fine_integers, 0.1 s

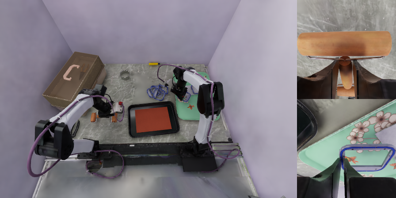R 348 -255 66, -3 0 -100, 82 -57 -2, 8. L 215 238 93, 0 -36 -93, -100 -3 1, 23. Camera -120 9 862, 50 -3 -86, -2 -100 2
34839,-25467,6612,-27766,-14491,376,810,21546,23759,9288,20564,-19839,3688,2265

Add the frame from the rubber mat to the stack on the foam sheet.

38861,-32896,7059,-24503,-19721,222,0,21547,23758,9289,20549,-19834,3700,0
